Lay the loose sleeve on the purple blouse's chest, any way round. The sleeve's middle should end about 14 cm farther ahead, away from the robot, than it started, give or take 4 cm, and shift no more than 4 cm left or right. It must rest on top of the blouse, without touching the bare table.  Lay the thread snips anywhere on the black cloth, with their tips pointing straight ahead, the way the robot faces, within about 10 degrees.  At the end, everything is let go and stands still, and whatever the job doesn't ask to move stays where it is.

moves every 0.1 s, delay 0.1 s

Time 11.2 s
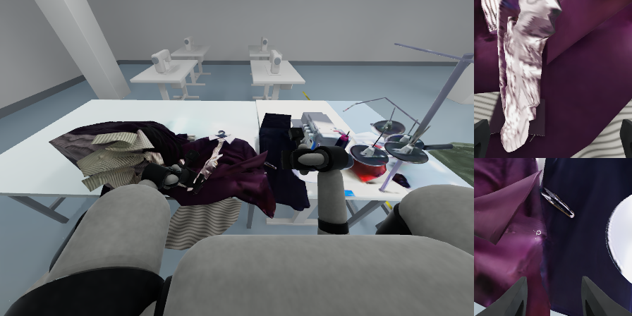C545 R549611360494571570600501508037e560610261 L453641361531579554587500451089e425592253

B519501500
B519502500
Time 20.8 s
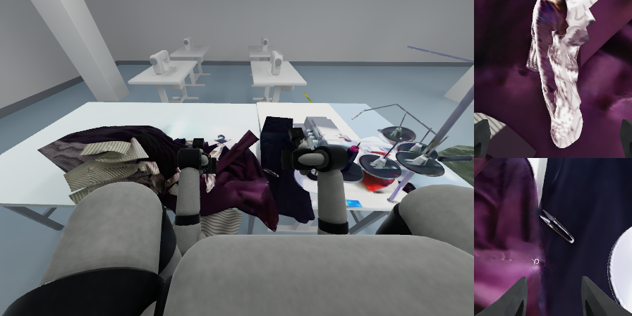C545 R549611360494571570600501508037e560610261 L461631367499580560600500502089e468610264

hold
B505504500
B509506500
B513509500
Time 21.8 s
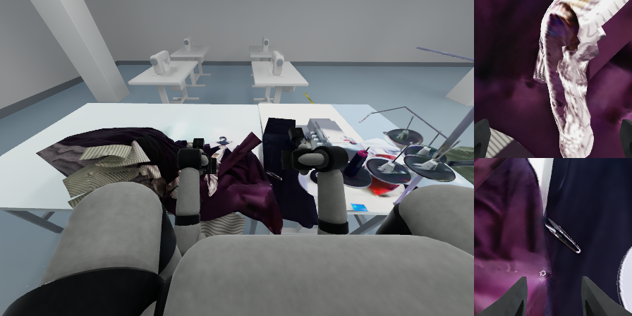C545 R549611360494571570600501508037e560610261 L461631367499580559600500502089e468610264

B516511500
B516511500
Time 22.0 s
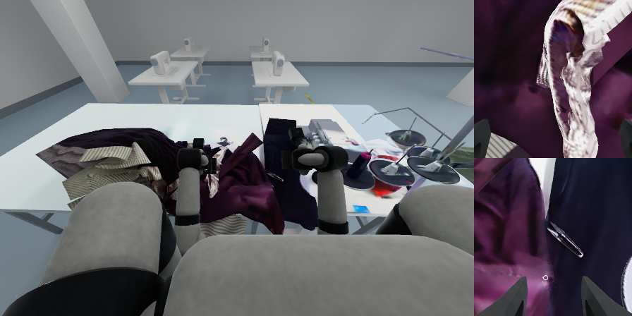C545 R549611360494571570600501508037e560610261 L461631367499580559600500502089e468610264

B516511500
B516511500
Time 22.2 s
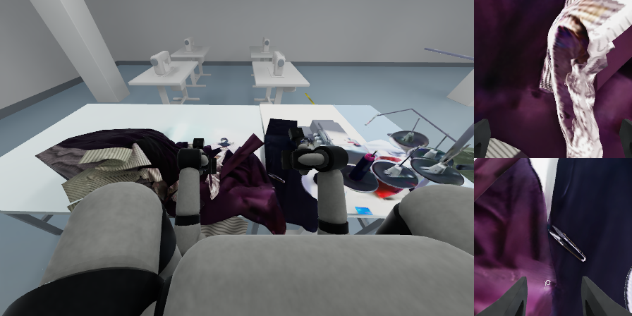C545 R549611360494571570600501508037e560610261 L461631367499580559600500502089e468610264

B516511500
B517511500
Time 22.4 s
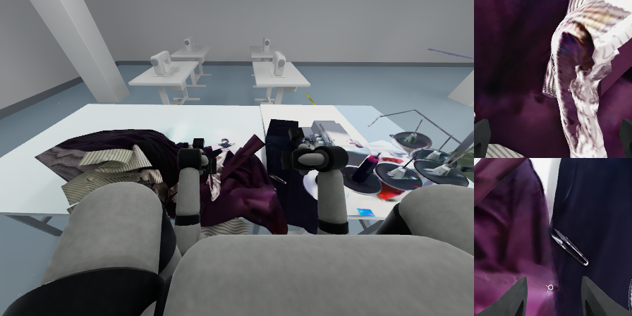C545 R549611360494571570600501508037e560610261 L461631367499580559600500502089e468610264

B517511500
B517511500
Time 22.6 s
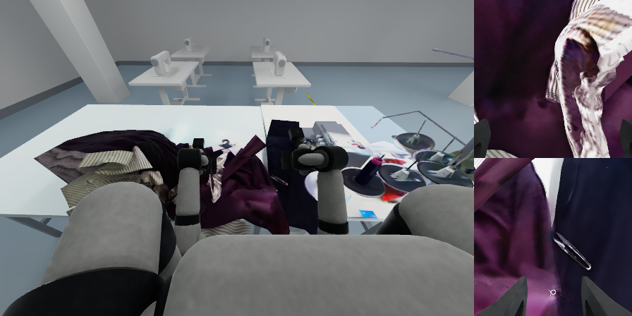C545 R549611360494571570600501508037e560610261 L461631367499580559600500502089e468610264

B516511500
B516511500
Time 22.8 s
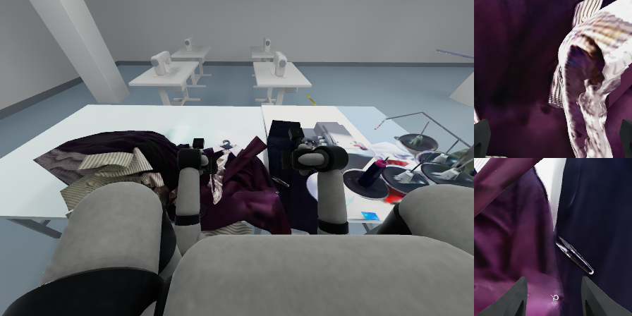C545 R549611360494571570600501508037e560610261 L461631367499580559600500502089e468610264

B516511500
B516511500
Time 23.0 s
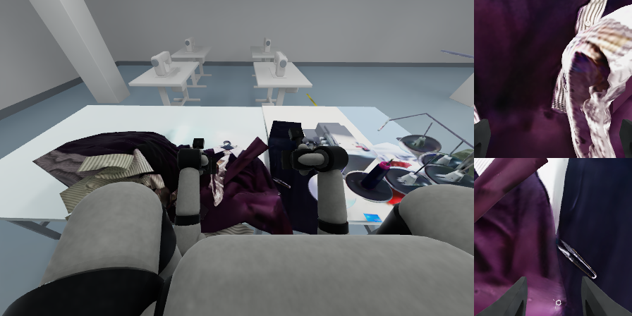C545 R549611360494571570600501508037e560610261 L461631367499580559600500502089e468610264

B516511500
B516511500
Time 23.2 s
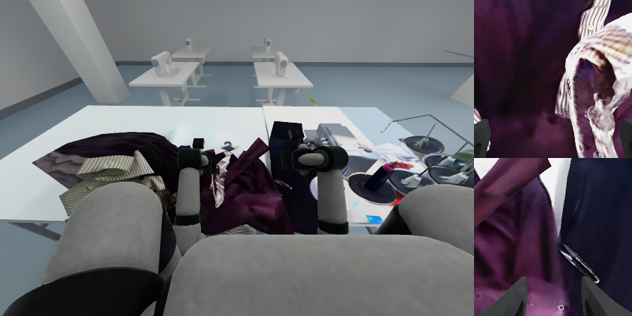C545 R549611360494571570600501508037e560610261 L461631367499580559600500502089e468610264

B516511500
B516511500
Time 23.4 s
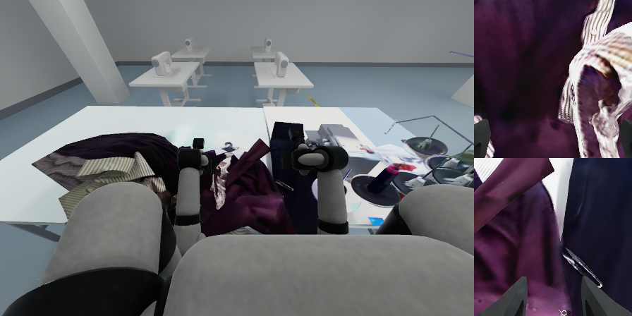C545 R549611360494571570600501508037e560610261 L461631367499580559600500502089e468610264

B516511500
B512508500
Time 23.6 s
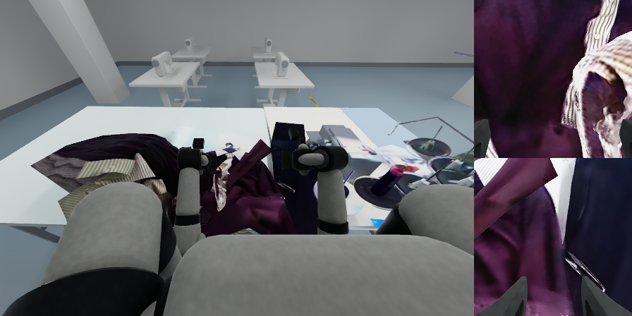C545 R549611360494571570600501508037e560610261 L461631367499580559600500502089e468610264

B508505500
B504503500
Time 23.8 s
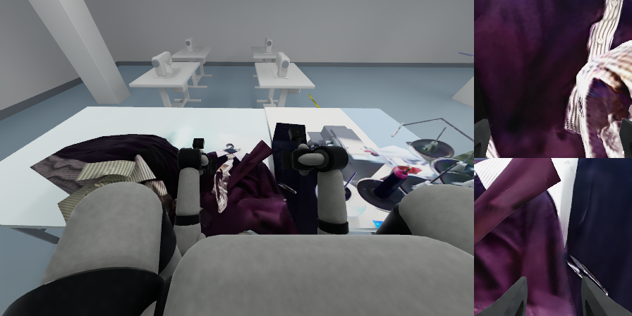C545 R549611360494571570600501508037e560610261 L461631367499580559600500502089e468610264

hold
hold
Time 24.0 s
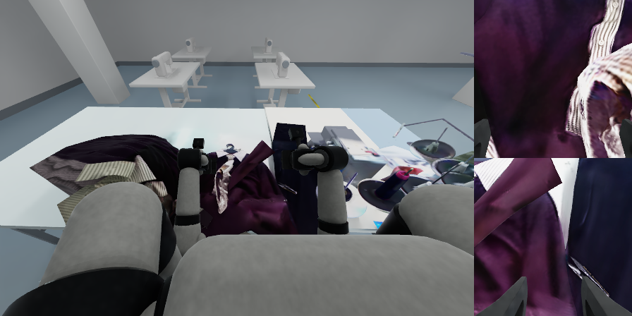C545 R549611360494571570600501508037e561610261 L461631367499580559600500502089e468610264

hold
R504507500498496497500
R509516500495492495500
R513522501493488492500
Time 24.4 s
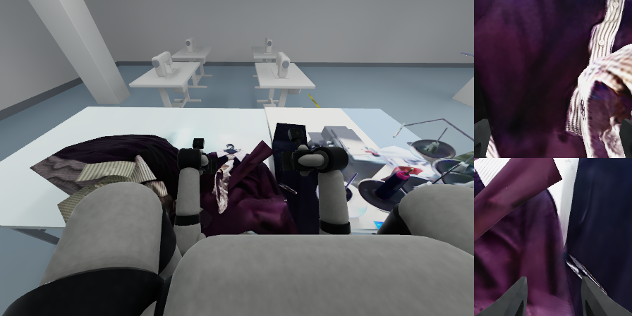C545 R550613360493573568599499511037e564610261 L461631367499580559600500502089e468610264

R515524502492487491500
R515524502491486491500
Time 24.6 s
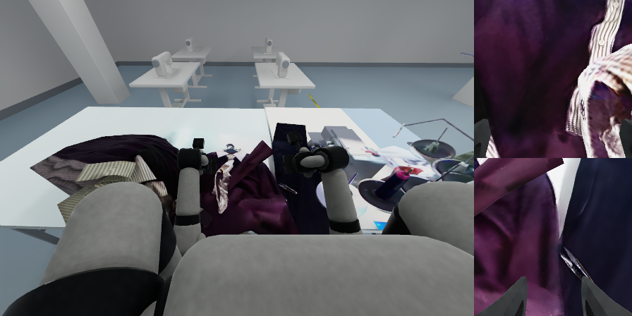C545 R552619360492577563598495520037e572608262 L461631367499580559600500502089e468610264

R517524502491486491500
R516523502492486491500e542472509
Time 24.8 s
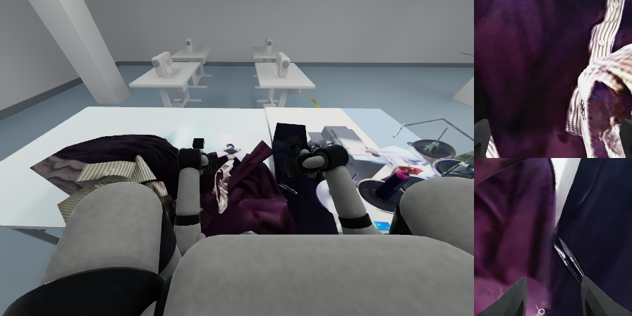C545 R556624360491581557595490529037e582603263 L461631367499580559600500502089e468610264

R514524500492486491500e539469510
R516525501492486491500
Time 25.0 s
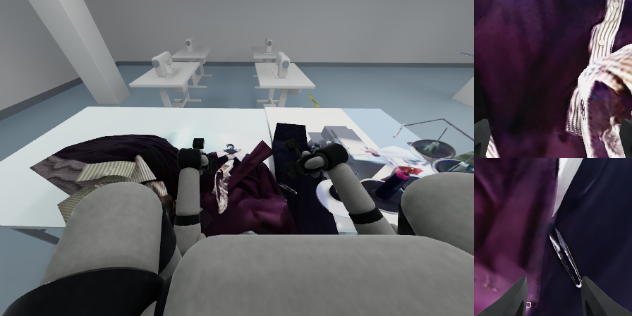C545 R558629360489585551591488539037e590598265 L461631367499580559600500502089e468610264

R518524502491486491500
R515523503492486491500
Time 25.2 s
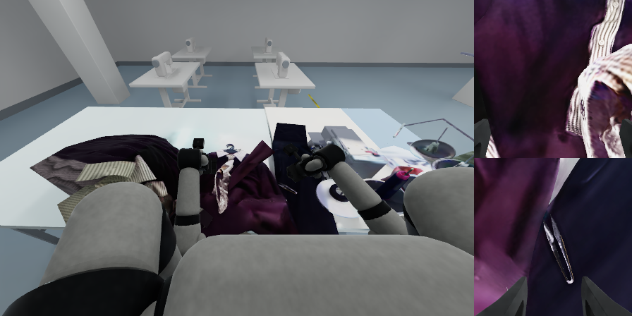C545 R560634360490588547587485546037e595593267 L461631367499580559600500502089e468610264

R515522504492487491500
R515522505492487491500
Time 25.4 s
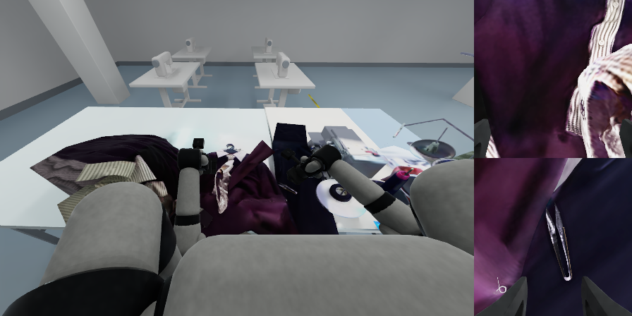C545 R562641360490592538579484559037e601584272 L461631367499580559600500502089e468610264

R513520507493487491500
R510523510496491494500
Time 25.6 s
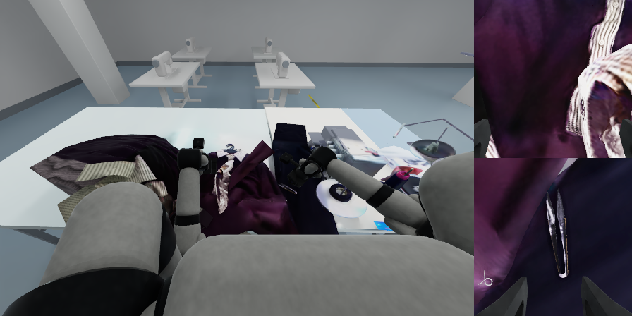C545 R565647360493595531572484567037e603578276 L461631367499580559600500502089e468610264

R508526511499496497500e492495513
R504526509499498499500
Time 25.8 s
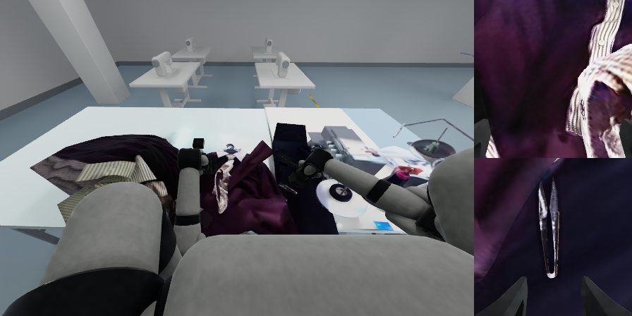C545 R568652362496596529568482571037e602575279 L461631367499580559600500502089e468610264

R498524504
R498517507
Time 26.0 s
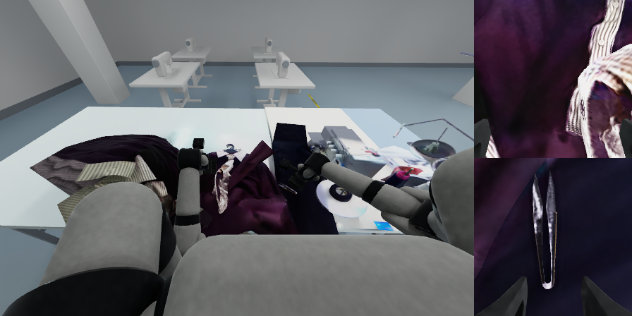C545 R569658362496596527568482571037e600576281 L461631367499580559600500502089e468610264

R497513507
R497512504
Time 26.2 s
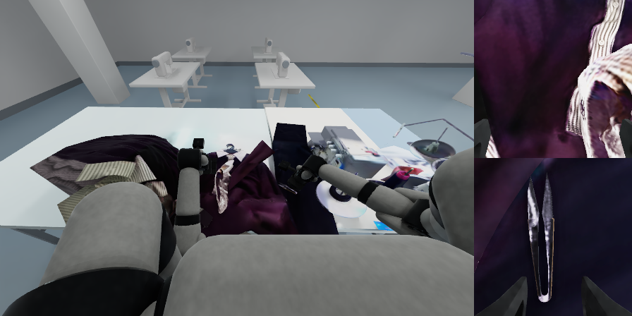C545 R570661364497596528568482571037e598577282 L461631367499580559600500502089e468610264

R497509502
R497508501
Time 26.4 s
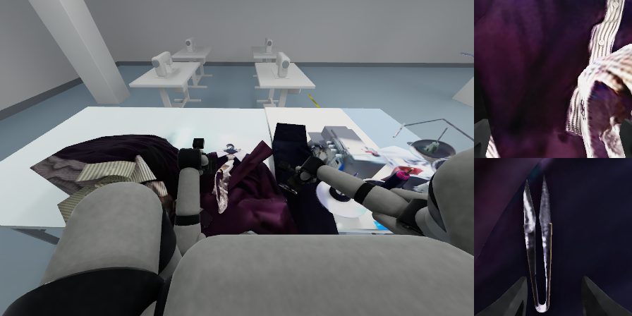C545 R570663365497596528568482571037e597578282 L461631367499580559600500502089e468610264

R497508501
R498508501
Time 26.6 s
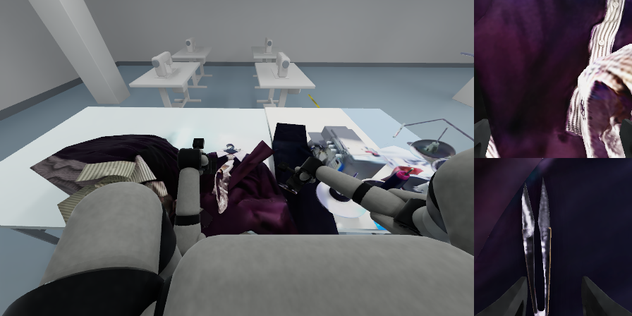C545 R569665366497596528568482571037e596579283 L461631367499580559600500502089e468610264

R497507502
R498506502
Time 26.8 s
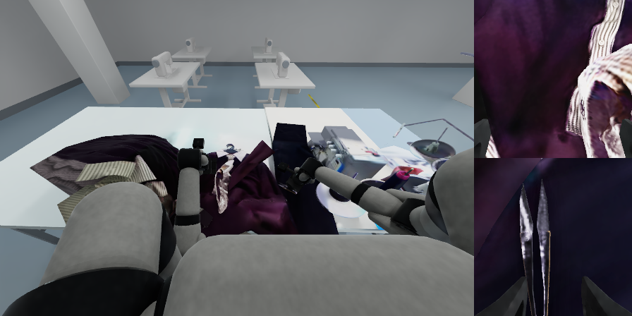C545 R569666366497596528568481571037e595579283 L461631367499580559600500502089e468610264

R498503501
R498501500
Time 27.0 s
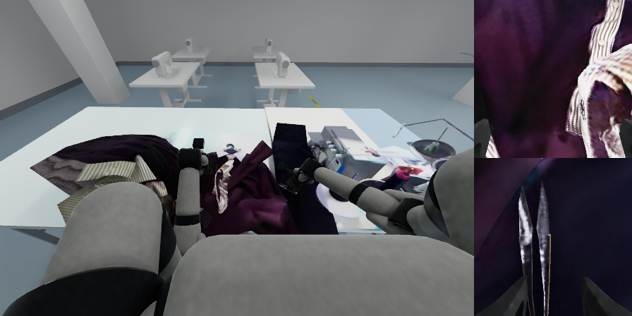C545 R569667366496596528568482571037e595580284 L461631367499580559600500502089e468610264

hold
hold
